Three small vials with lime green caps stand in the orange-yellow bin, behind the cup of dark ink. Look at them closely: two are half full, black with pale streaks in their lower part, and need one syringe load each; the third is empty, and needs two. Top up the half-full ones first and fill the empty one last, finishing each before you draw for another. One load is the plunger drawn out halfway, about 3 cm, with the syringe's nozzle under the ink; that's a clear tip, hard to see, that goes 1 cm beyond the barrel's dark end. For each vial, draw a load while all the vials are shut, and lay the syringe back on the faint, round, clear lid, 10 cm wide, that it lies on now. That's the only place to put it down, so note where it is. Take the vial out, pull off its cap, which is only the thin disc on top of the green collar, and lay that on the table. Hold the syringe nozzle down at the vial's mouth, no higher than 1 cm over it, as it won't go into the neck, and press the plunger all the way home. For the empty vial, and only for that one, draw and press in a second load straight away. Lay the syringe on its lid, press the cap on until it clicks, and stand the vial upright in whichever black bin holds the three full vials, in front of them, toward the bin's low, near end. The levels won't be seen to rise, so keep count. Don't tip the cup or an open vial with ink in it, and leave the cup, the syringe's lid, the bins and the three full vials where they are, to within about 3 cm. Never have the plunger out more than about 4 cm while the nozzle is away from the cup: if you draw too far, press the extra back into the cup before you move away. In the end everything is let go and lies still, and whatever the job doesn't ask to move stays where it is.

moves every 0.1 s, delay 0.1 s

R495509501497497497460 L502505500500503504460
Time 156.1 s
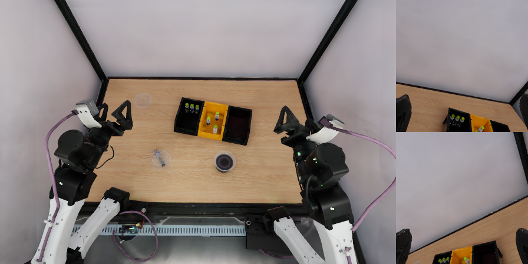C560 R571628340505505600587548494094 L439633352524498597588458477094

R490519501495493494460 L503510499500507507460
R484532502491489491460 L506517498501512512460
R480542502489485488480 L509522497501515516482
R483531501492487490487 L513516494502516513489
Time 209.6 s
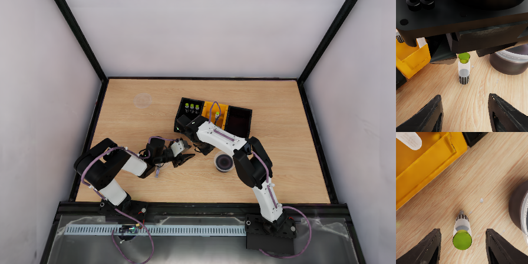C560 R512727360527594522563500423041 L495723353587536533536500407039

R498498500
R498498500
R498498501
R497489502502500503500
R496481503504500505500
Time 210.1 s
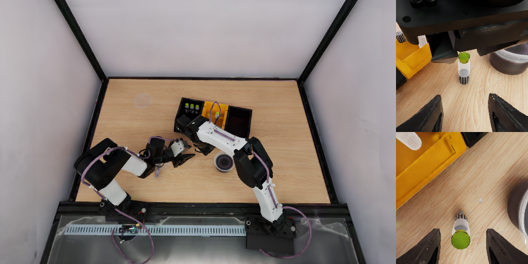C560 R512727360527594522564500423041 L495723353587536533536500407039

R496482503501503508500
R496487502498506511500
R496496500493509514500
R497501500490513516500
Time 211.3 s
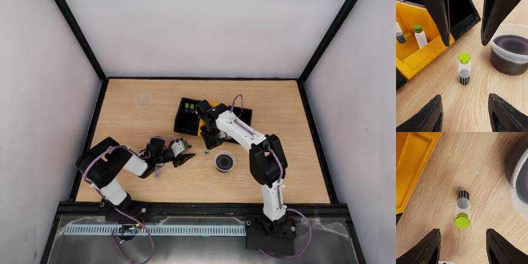C560 R512722359486599498535503407041 L496726353587536533536500407039

R490507499494510513500 L515507508504499493500
R489506502496507510500 L515498510506499492500
R491505504498505507500 L514493512507499491500
R494506504499504505500 L514493512506499492500
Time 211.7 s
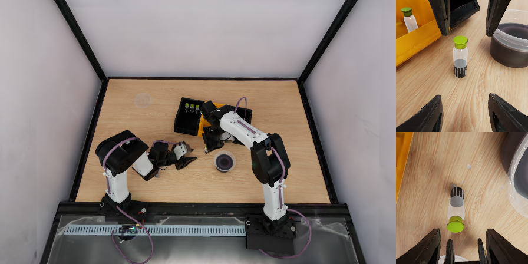C560 R511724358479598494531500405041 L498731353588535533536498407039

R496508503499504503500 L514495510505499492500
R497509502499504503500 L513496509505499493500
R497509503499504503500 L513498508505499493500
R497507503499504503500 L510497508504499494500
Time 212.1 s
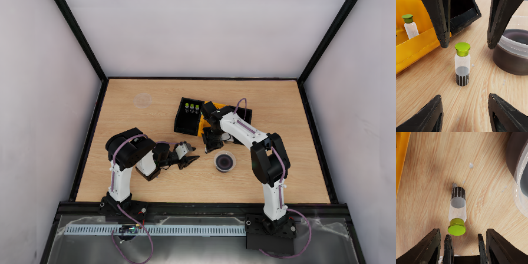C560 R511726358478597494530501405041 L501732354589529534536499407039

R497505504499504503500 L508495507504499495500
R497503504499504502500 L507493506503499496500
R497503503498504502500 L506494506503500497500
R498503503498504502500 L506497505502500498500
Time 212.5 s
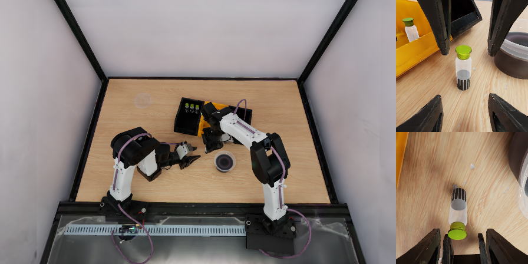C560 R511727358477597494530501405041 L501732355590527535536500407039

R498503503498503502500 L505497505
R498503503499503502500 L504499503
R498503502 L502501501
R498503502
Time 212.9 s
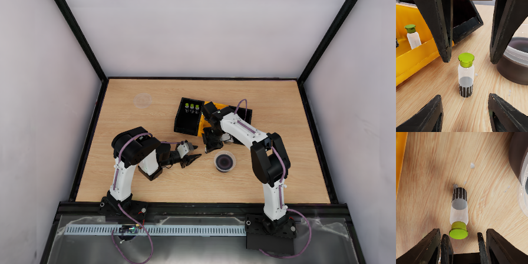C560 R510727359476597494528501404041 L503731356590525535536501407039

R499504500
R500504500
R500504499
R501504499
R501503499
R501503499
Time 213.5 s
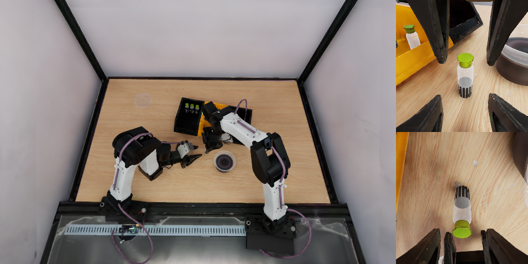C560 R510727359475597494527501404041 L503731356590525535536501407039

R501502499
hold
hold
hold
R500500500500500499460 L504502502
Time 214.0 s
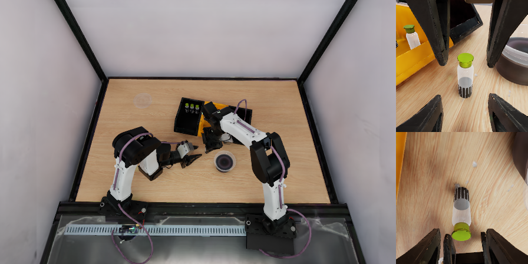C560 R510727359475597494527501404041 L503731356590525535536501407039

R500500500500500499460 L509503504
R500500500500500500477 L514505505
R500500501500500500486 L515506505
R500500501500500500486 L511508505
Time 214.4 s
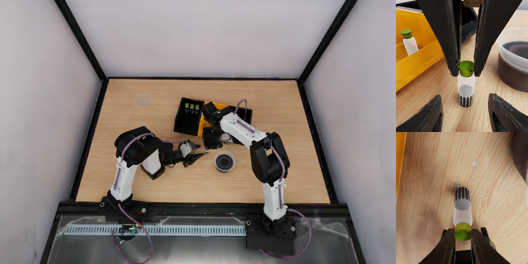C560 R510727359475597494527501404015 L506731357591523535535502406039

R500500501500500500486 L508509505
L506509504498498502500
L506509503497499502500
L507509503498499502500
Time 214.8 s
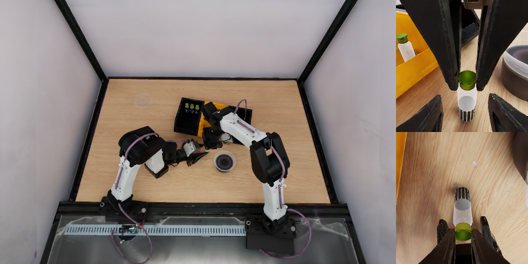C560 R510727359475597494527501404015 L510731359591522535535502406039

L507509504498499502500
L505509503498499502500
L502508501497499502500
L500507501497499502500
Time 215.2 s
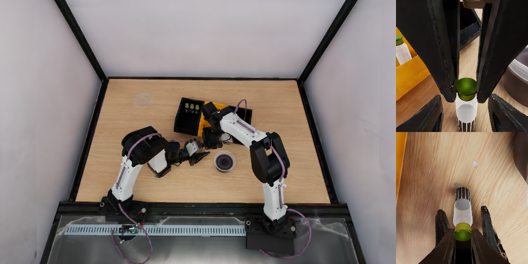C560 R510727359475597494527501404015 L512732360591522535535502407039

L499506500498499502500
L499506500
L499506500
L499506500
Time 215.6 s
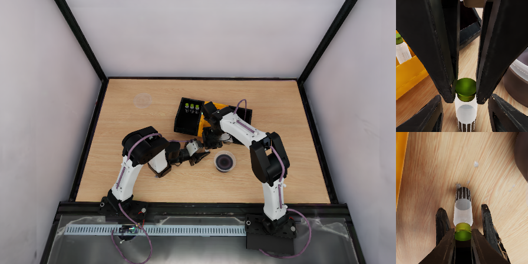C560 R510727359475597494527501404015 L513732360591522535536501407039

L499505500
L499504500
L499502500
hold
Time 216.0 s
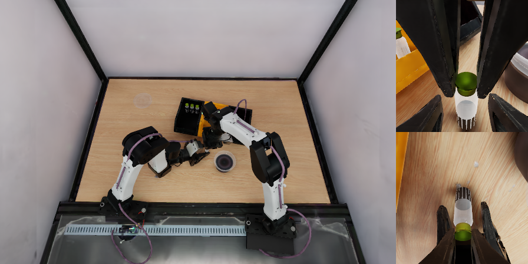C560 R510727359475597494527501404015 L512734360590524535536501407039

hold
hold
hold
L500499500500500500461
L500499500500500500461
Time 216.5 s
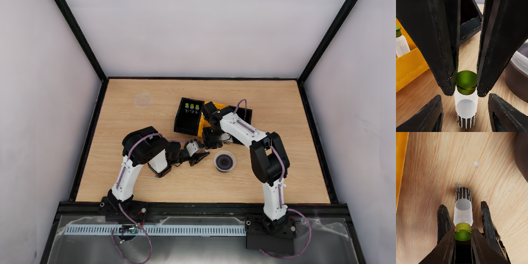C560 R510727359475597494527501404015 L512734360590524535536501407022

L500499500500500500479
L500499500500500500484
L500499500500500500484
L500499500500500500484
R500498500499500503490
R500496500499499505490
R500494500498499509490
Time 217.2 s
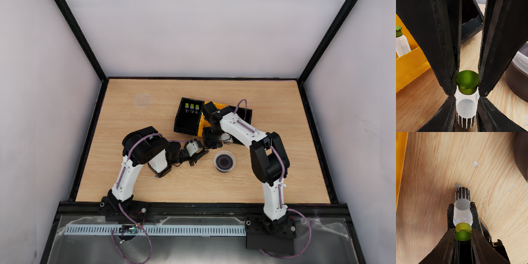C560 R510727359474596494526501404015 L512734360590525536537501407017

R500492499498499512490
R499490499496499516490
R499488498496499520490
R499485498496498523490
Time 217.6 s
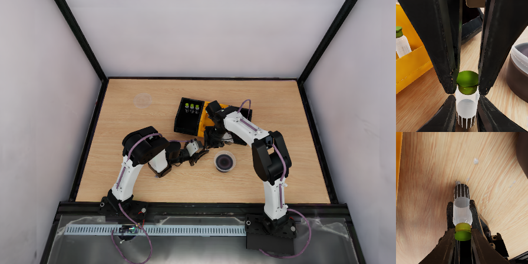C560 R510727360463592488526498403015 L512734360590524536537501407017

R499483498497498525490
R498480498499498519490 L499501499
R498478499501499513490 L499502499
R498479499503499507490 L499502500
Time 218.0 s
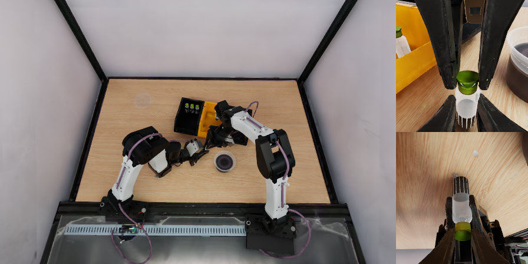C560 R510726360447583483526497403015 L512734360590525536537501407017

R498482498503499505490 L499502499
R498483498503498504490 L499502499
R498483498503498504490
R498483498503499504490
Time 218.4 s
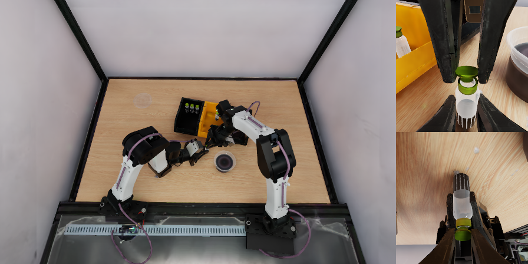C560 R510726360446582483526497403015 L512734360590525536537501407017

R498483498503499504490 L499502499
R498484498503499503490
R498488497502499503490
R499496497
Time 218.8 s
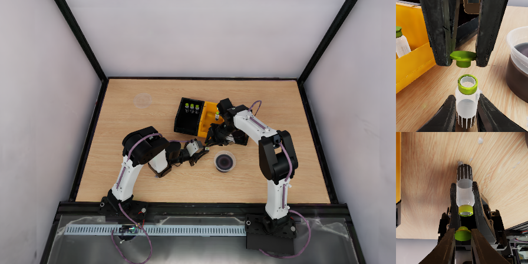C560 R510721360443581486526502404015 L512734360590525536537501407017

R500502496
R501505496
R501506497
R501505498
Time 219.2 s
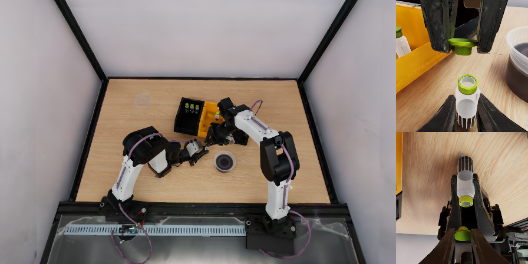C560 R510720359443581486527502404015 L512734360590524536537501407017

R500503499
R500503500
R500503500
R500503500
R500503500
R500503500
R500503500
R500502500
R500502500
R500502500
R500502500
R500502500 L500501500499500500526
R500502500 L500501500500500500526
L500501500500500500523
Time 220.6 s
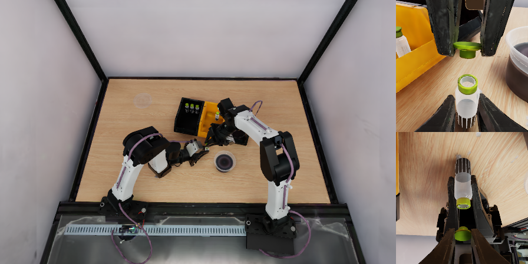C560 R510721359443581485527501404015 L512735360590525536537500407041

L500498501
L501495502
L501495501
L501495501
R499496499501496498490 L496489499
R498491497502491497490 L490483497
R498491498503492497490 L484473495
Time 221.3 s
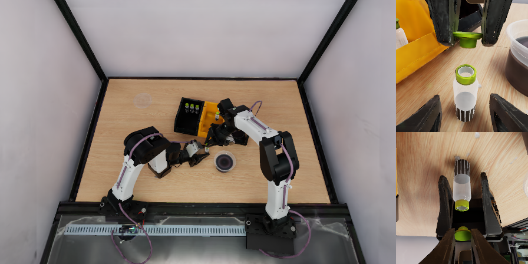C560 R510721359444581484528500404015 L511736359590526535537500407041

R499490502504494498490 L482460495502501498500
R499493500503496499490 L478457497500496499500
R499494501503497499490 L473464496497492502500
R499493503503498499490 L469482494492486506500
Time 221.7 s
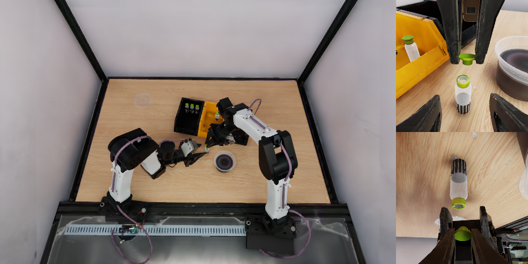C560 R510721358445582482532500405015 L505724356590525537538500408041

R498493503503498499490 L464497495488480509500
R493492498504492498490 L461507496485476511500
R489493491505486496490 L460511495484474512500
R483496483506480494490 L460512494484474512500
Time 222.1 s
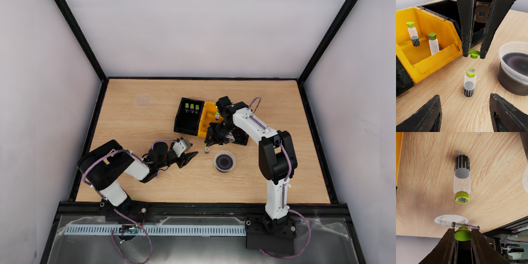C560 R509718359447583482536503407015 L496720354581532549553496415041

R481501477506477493490 L458514494483473513500
R482504474505476492490 L454517494482473514500
R484504475505476492490 L452519493482472515500
R484504477506476492490 L451520492482472515500
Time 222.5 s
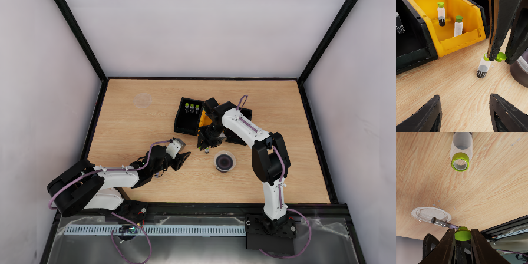C560 R501717352456587476556506418015 L487719352566544561571491430041

R485503478506476492490 L452519491482472515500
R485505478506476492490 L453514492483472515500
R487507480506476491490 L454507493484472514500
R492514484507476491490 L453504493485472513500
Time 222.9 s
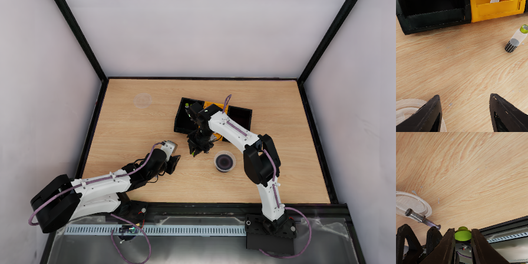C560 R494718345468591473576507435015 L475723348545561565586490450041

R497519489507476491490 L452505491486472513500
R503527495507476491490 L451505489486472513500
R505531500507476491490 L452503488486473513500
R506530503507478493490 L463500492491479510500
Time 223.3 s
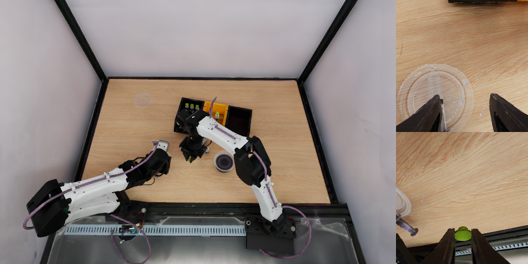C560 R491724340483594472591504458015 L462724345519576562597495476041

R506527504506481494490 L474498496495486507500
R504522504505487496490 L484498498498492505500
R503521505504492498490 L489496501500495504500
R501520505503496499490 L494493503501497503500
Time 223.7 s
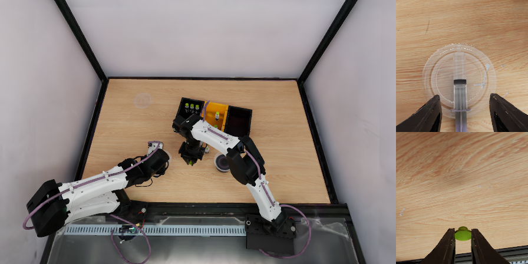C560 R492731339491596473596501472015 L458725343510580559599498485041

R502520504 L495492504502497502500
R502520502 L497493504502498501500
R503517501 L497496503
R502516501 L498498501
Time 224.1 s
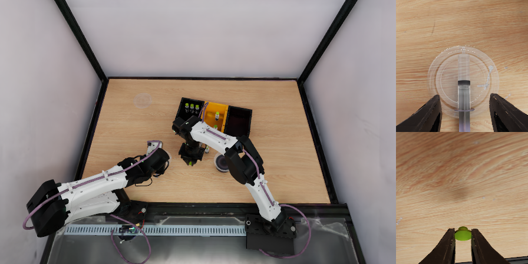C560 R492734340492596474597501474015 L457724344508579560599500487041

R502516501 L499498501
R502517501
R503518501
R503515501
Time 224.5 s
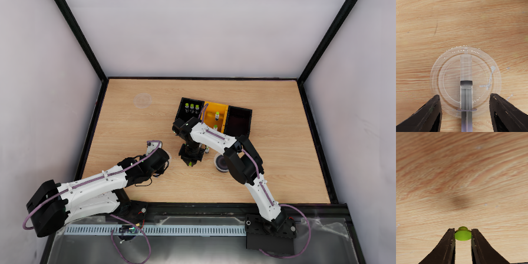C560 R492737340492596474597501474015 L456724344507579561599501487041

R503512501
R503509501
R503509500
R504509500
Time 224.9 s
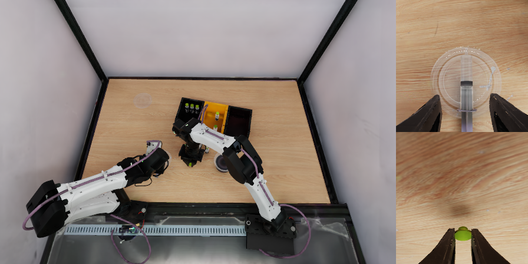C560 R492738341492596474597502474015 L456723344507579561599501488041

R504508500
R503507500
R502504501
R501502501
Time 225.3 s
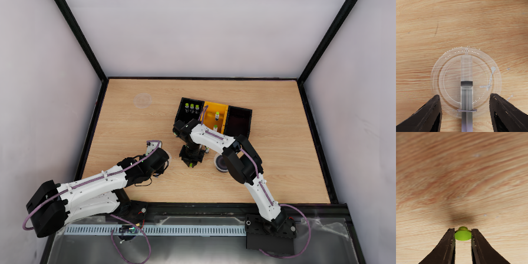C560 R492739340493596475597501475015 L456723344507579561599501488041

hold
hold
hold
R500500500500500500520
R500500500500500500520
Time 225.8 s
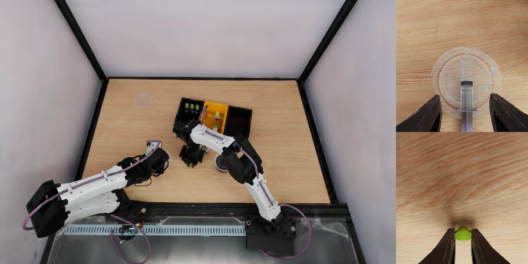C560 R492740341493597475597501475015 L456723344507579561599501488041

R500500499500500500518
hold
hold
hold
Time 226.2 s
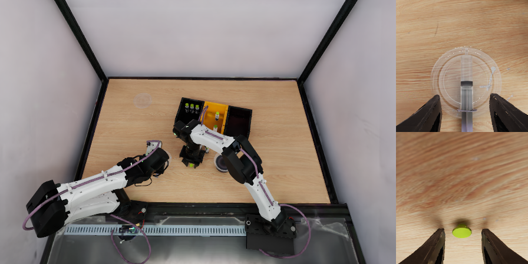C560 R493740340493597475597500475033 L456723344507579561599501488041

hold
R498492502502500502500 L502506504
R497485503503500503500 L503513508
R496476504505500505500 L503519510
R495467505506500507500 L503527508
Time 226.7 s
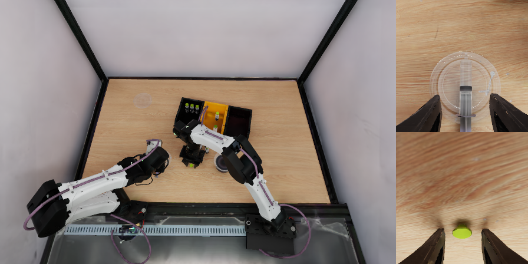C560 R493740340493597475597500475033 L457724346507578562599499489041

R496456505510500505500 L502529504499503502500
R496450505512500503500 L501527501499503502500
R498452503512501500500 L501521500499503501500
R499458500510501497500 L500518499
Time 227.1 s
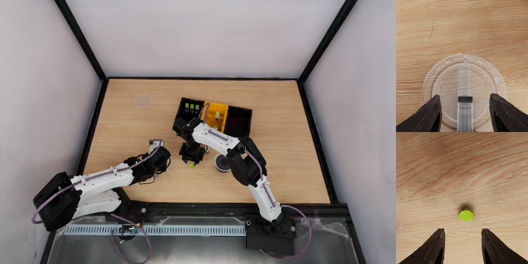C560 R492733342491598481597505476033 L457729348507578562599500489041

R500463500509502496500 L499517498
R502465501508502496500 L498517496498502502500
R503467501508503497500 L497517495498502502500
R503467501507503498500 L497516494498502502500
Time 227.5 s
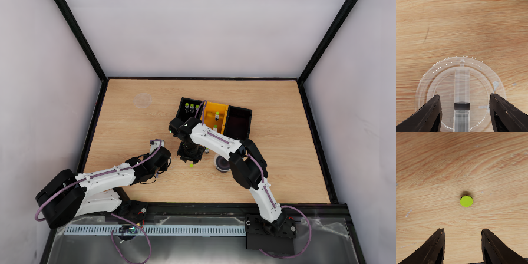C560 R492728341496599487597501477033 L458731350508578563599499489041

R502467501507503499500 L496516493497502502500
R501467501507502499500 L496516493497502503500
R501467501507502499500 L495516493497502503500
R501470500507502500500 L495516493497502503500
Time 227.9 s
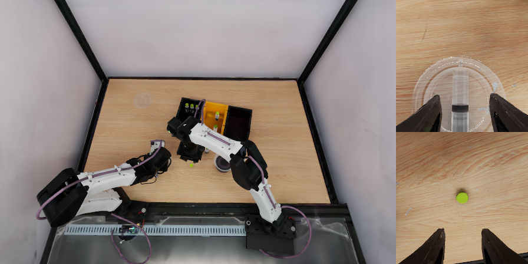C560 R493725341499600491597499477033 L459732350509577563599498489041

R501473500506503501500 L495515493497502503500
R501475501505503501500 L495514493497501503500
R501478501504503502500 L495513493497501503500
R500479501503502502500 L494513492497501503500
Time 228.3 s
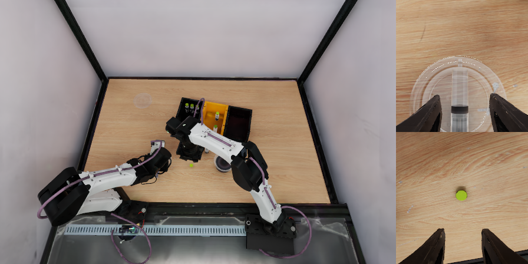C560 R493723341501600493597498477033 L459733350509577563599498488041

R499480501503502502500 L494513492497501503500
R499481501503502502500 L495511493497501503500
R499486501503501502500 L498507496
R500493500 L500502498
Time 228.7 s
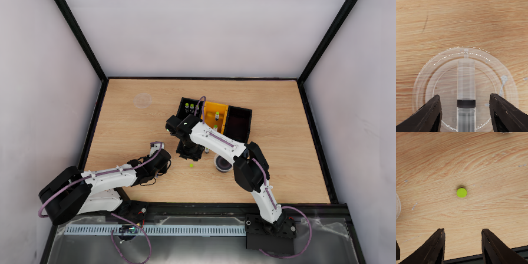C560 R493718341499600496597500475033 L457736348507579561599501488041

hold
R500504500
R499505500
R499504500
R499504500
R500504500
R500504500
R500504500
R500504500
R500504500
R500504500 L500500500500500500460
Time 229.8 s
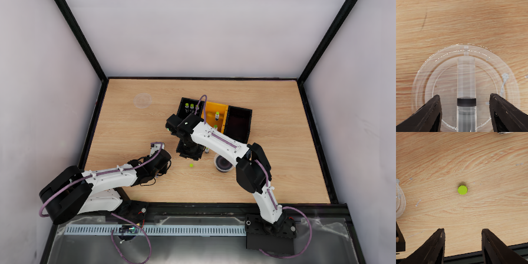C560 R493716341498600497597501475033 L457736348507579561599501488041

R500504500 L500500500500500500460
R500504500 L500500500500500500476
R500504500 L500500500500500500486
R500504500 L500500500500500500486
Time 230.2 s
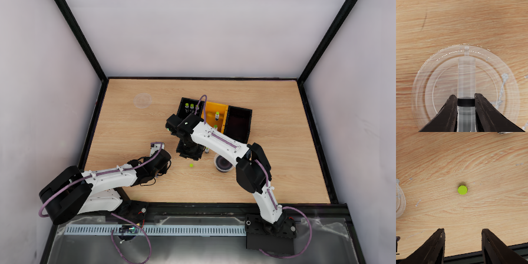C560 R493716341499600497597501475033 L457736348507579561599501488015

R500503500 L500500500500500500486
R508493503502496500466 L500493500
R516483506504492501466 L499486500
R526469510507488502483 L500475500
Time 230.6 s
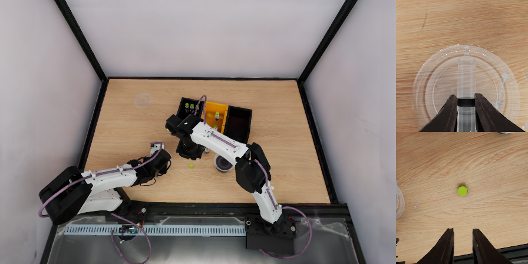C560 R493717341499600496597500476008 L457736348507579561599501488015

R532453514511484505500 L502465501
R539438519514481508500 L509460504495498498490
R544432520516478508500 L512461504489495496490
R541439517515478506500 L514475502484493496490
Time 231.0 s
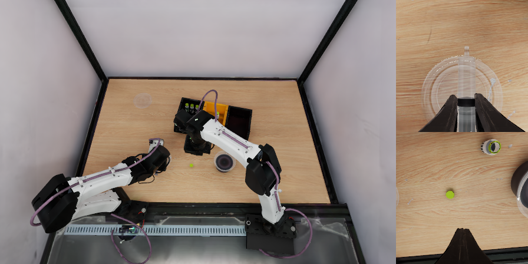C560 R501708345496600504599505488000 L459726349509579561599498487015

R539449513513478503500 L513488500481490495490
R534460509510480501500 L510499497480490496490
R533462508509481501500 L511500497480489495490
R534459508510481502500 L514496500481488493490
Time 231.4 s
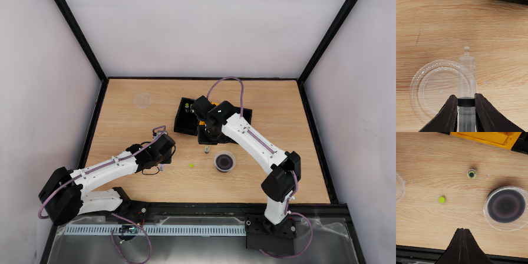C560 R511694350490598514599510506000 L464721350509587549600493494015

R532456508510482503500 L516494501482488493490
R522462504509486504500 L519493502480488492490
R510471500506490504500 L521493502478487491490
R502480496504493504500 L523492502476485490490
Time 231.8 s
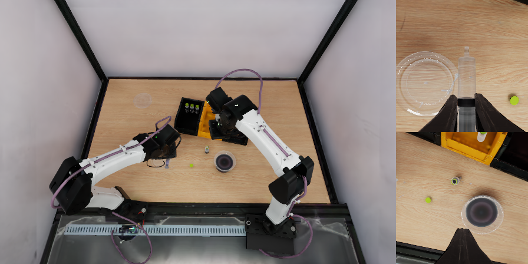C560 R521687353488597519598508520000 L470718351512594533599485506015

R499484496503495504500 L524493501474485490490
R499484497503496504500 L524493499473485490490
R499484497503497504500 L524493498473485490490
R499485498503498504500 L524492497472485490490
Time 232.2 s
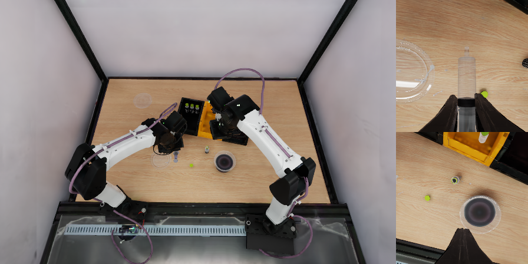C560 R521686353487597519597508523000 L478716354518597517596479520015

R500487499502499503500 L524491497472485490490
R500492499 L525491497472485490490
L525491497471485491490
R501503501 L525490496471485491490
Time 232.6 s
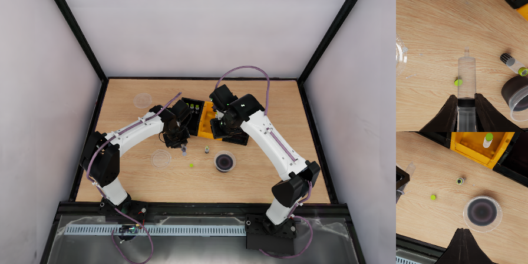C560 R520682352483596521596511525000 L486714356526596499590476536015

R501504501 L525490497470484491490
R501504502 L525489496470484490490
R500503501 L525488496470484490490
R500503501 L526487496469485490490
